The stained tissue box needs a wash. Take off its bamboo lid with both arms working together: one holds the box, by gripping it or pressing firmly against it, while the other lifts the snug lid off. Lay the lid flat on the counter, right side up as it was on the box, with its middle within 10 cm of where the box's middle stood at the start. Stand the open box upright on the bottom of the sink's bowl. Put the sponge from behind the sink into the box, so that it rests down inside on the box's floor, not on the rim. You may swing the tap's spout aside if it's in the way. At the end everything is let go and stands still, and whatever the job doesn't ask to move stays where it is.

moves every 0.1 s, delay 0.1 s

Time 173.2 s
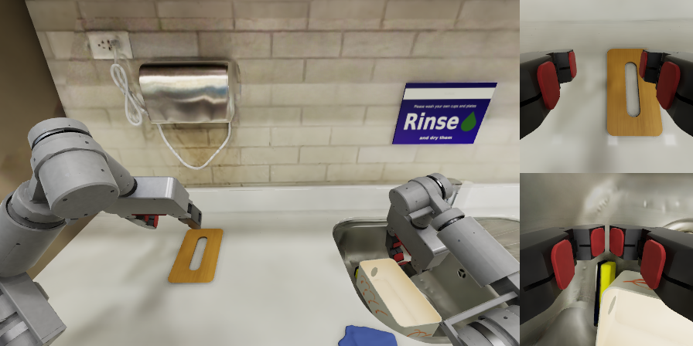C527 R622669410522591536523531408006e606597308 L436611394499577564600505495106e398580314 E500526

R498491496
R497488495
R497487495
R498491497
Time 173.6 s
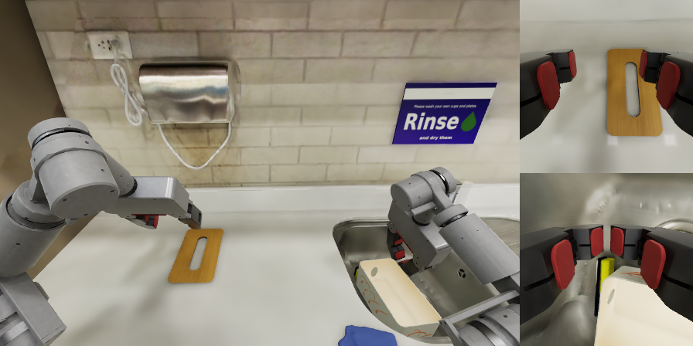C527 R621664408522591536523531408007e606596308 L436611394499577564600505495106e398580314 E500526

R497491497
R495489495
R495488495
R495488495
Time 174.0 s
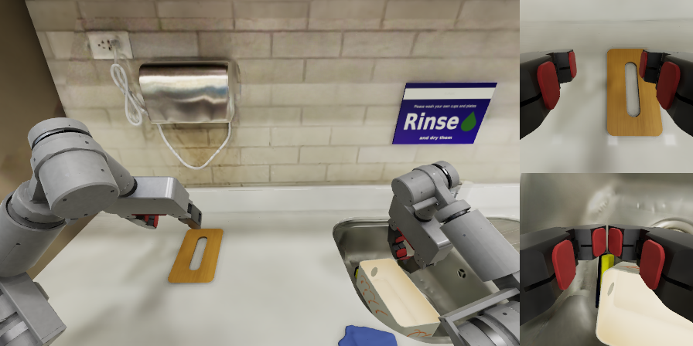C527 R620660407522591536523531408006e605595308 L436611394499577564600505495106e398580314 E500526

R494487495
R496491497
R496492497500500500496
R494489496
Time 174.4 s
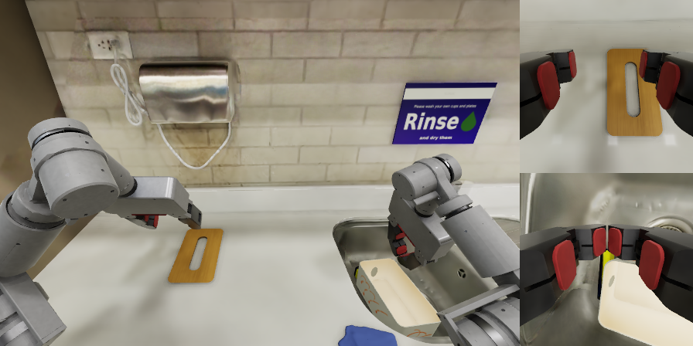C527 R618656405522591536523531408003e604594309 L436611394499577564600505495106e398580314 E500526

R493488496
R494488496
R496492497
R493493499500494498500
